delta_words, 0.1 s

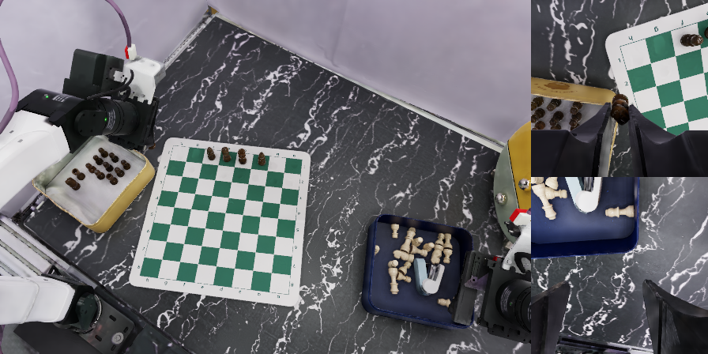R 321 611 45, 8 95 31, 97 0 -26, 69. L -237 645 370, 22 83 50, 92 0 -40, 16. Camera 768, -1 92 40, 100 1 0

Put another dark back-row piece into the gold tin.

R right 0 tipaway 0 open 1 L left 58 up 18 near 22 tipaway 3 cw 8 tipright 1 close 16
